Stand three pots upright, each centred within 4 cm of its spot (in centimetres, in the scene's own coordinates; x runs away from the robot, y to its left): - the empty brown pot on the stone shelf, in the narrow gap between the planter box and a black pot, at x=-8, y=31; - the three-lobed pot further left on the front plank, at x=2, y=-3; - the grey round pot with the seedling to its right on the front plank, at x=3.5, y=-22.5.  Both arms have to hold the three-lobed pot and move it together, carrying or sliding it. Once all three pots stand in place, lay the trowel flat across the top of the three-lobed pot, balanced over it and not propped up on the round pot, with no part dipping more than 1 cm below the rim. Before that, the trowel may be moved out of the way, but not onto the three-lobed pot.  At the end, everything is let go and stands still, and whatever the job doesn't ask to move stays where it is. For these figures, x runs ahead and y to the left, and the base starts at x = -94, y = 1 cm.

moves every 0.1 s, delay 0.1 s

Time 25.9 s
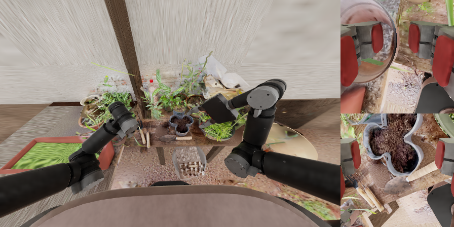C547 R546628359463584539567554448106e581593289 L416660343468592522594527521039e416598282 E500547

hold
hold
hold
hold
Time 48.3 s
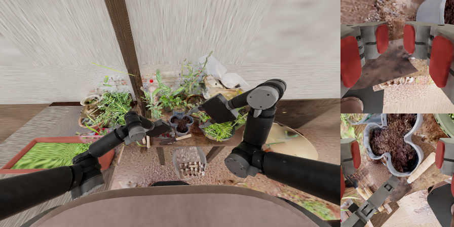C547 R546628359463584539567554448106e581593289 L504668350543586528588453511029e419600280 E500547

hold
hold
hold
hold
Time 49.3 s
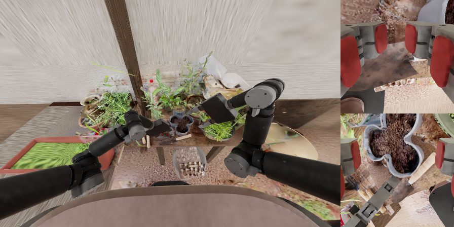C547 R546628360464585539563553443106e580592289 L502667351542586528588454511031e419598281 E500547

R498502515496522505500e504501502 L498471506
R501502518495525506500 L497463506
R498510517496525507500 L510462509504501496540
R498519516497523507500 L524463513507502492540
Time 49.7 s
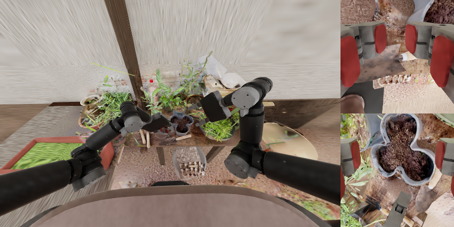C547 R545629367472585544535552422106e579592289 L502655354543586529588453510042e420593285 E500547

R498527509497516505500e509517493 L525471511507502492540
R499528506498511504500e517518494 L522476510506502493537
R503522504499507502500 L515485506504501495521e495499502
R501514502499504501500 L509490504502501497505e494499503
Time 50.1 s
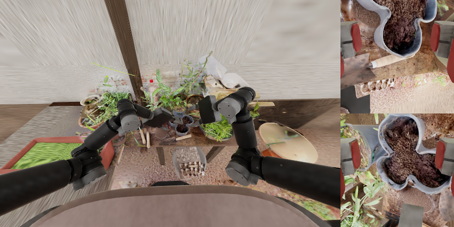C547 R544637372475585547514551415106e580597286 L511644358552579534583444504101e420593285 E500547

R500507501 L503497502
R500502500e508502501
Re508502502
hold
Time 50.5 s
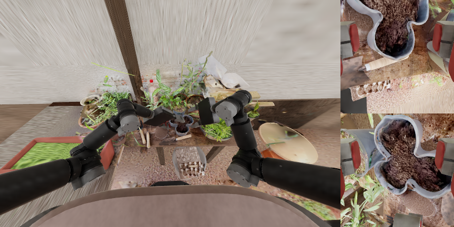C547 R545641372477585547510551414106e582599285 L513641359554576536581442502106e419592286 E500547

hold
hold
R500506500501501500460 L500506500501500500460
R500512500501501500460 L500511501501500500460
R500526498500500500490 L499524500500500500489
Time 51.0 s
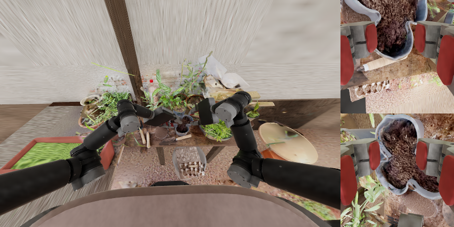C547 R544642372476584548510551415061e583600285 L514642359555576536581441501061e419593285 E500547

R500535499500500500479e517518488 L499535501499500500481
R500534499499501500513e518516490 L500535501499501500513
R501530501 L501528501
R499525503 L503523502
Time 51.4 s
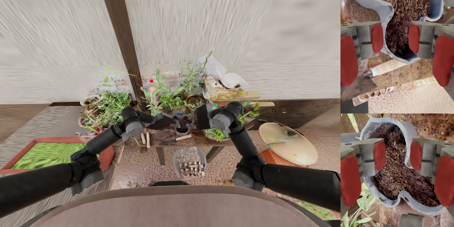C547 R544654373477584549509552415043e588606281 L514654360555576535581441501043e418597282 E500547

R499523503500500500495 L505521503
R499519503500500500494 L505518503500500500496
R499517503500500500505 L505516502500500500494
R499509502500500500490 L503509501500500500492
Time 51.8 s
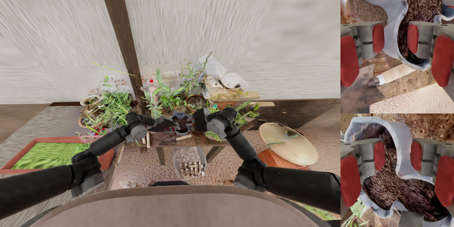C547 R543663374476584549509552415040e589608278 L515663361555576535581441501037e419599281 E500547

R500503500499500500491 L501503500500500500495
Re506499503 L500500500500500500496
R500500500500500500489e507500502 L500499500500500500489
R501500500500500499484 L500499500500499500493
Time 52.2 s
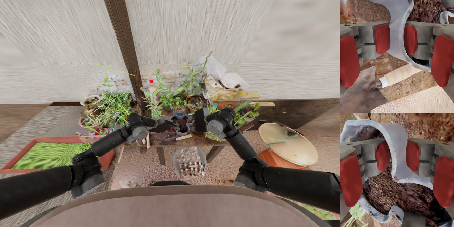C547 R543664375477584548509551415021e590608278 L516664361555576535581441501020e419599281 E500547

R501500500 L500499500500499500491
hold
hold
hold
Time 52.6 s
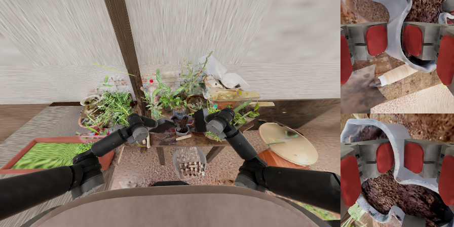C547 R543664374477585548509551414012e591608279 L516664361554576535581442501012e420599281 E500547

hold
hold
hold
hold
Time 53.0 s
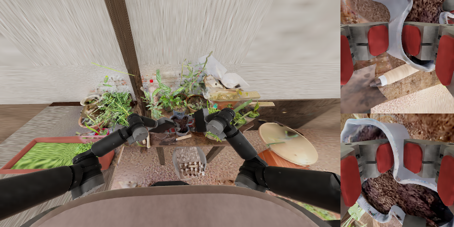C547 R543664374477585548509551414012e591608279 L516664361554576535581442501011e420599281 E500547

hold
hold
hold
hold
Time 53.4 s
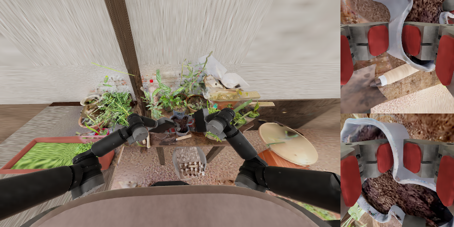C547 R543664374477585548509551414012e591608279 L516664361554576535581442501011e420599281 E500547

hold
hold
hold
hold
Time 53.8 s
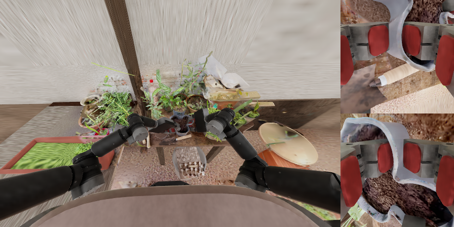C547 R543664374477585548509551414012e591608279 L516664361554576535581442501011e420599281 E500547

hold
hold
hold
hold
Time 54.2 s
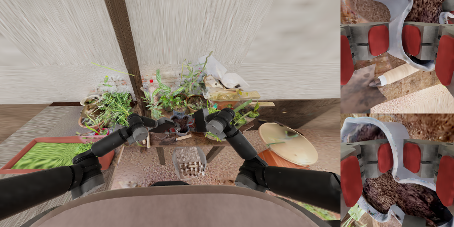C547 R543664374477585548509551414012e591608279 L516664361554576535581442501011e420599281 E500547

hold
hold
hold
hold
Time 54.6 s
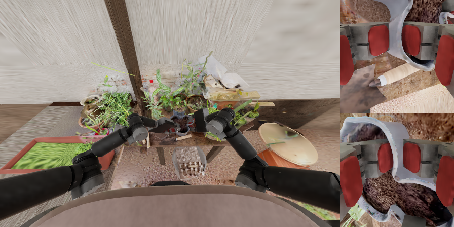C547 R543664374477585548509551414012e591608279 L516664361554576535581442501011e420599281 E500547

hold
hold
hold
hold
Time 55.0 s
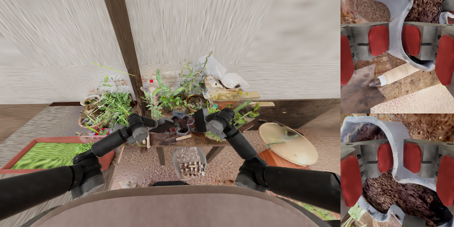C547 R543664374477585548509551414012e591608279 L516664361554576535581442501011e420599281 E500547

hold
hold
hold
hold
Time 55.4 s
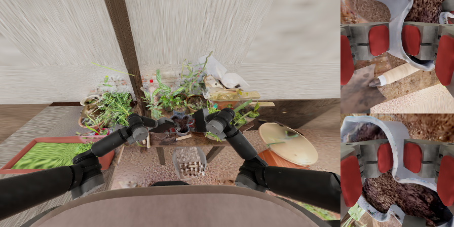C547 R543664374477585548509551414012e591608279 L516664361554576535581442501011e420599281 E500547

hold
hold
hold
hold
hold
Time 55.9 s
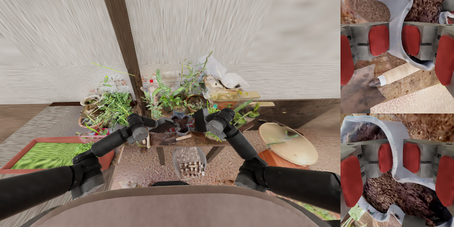C547 R543664374477585548509551414011e591608279 L516664361554576535581442501011e420599281 E500547

hold
hold
hold
hold
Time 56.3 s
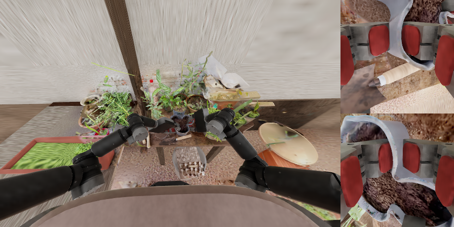C547 R543664374477585548509551414012e591608279 L516664361554576535581442501011e420599281 E500547

hold
hold
hold
hold
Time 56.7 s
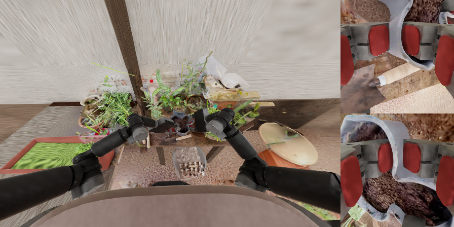C547 R543664374477585548509551414012e591608279 L516664361554576535581442501011e420599281 E500547

hold
hold
hold
hold
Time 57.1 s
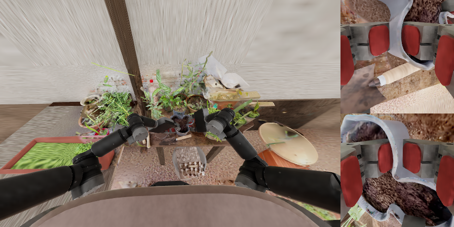C547 R543664374477585548509551414012e591608279 L516664361554576535581442501011e420599281 E500547

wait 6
R500500500
R500499500
R496500499 L496500501500501500500
R493500499501501500500 L492500501
R488500498500504500500 L486500503500504500500
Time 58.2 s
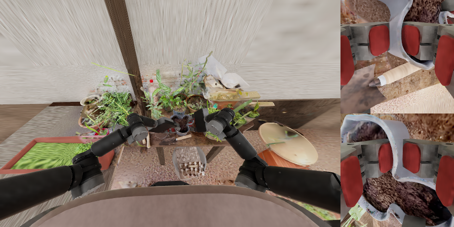C547 R542664374477585548509551415012e590608279 L515664361555576535581441500011e419599281 E500547

R484500498500506500500 L482500504500507500500
R481499497500508500500 L478499508500508500500
R480500495500511500500e484495501 L476499509500511500500
R477500495500510500500e485493504 L473499509500510500500
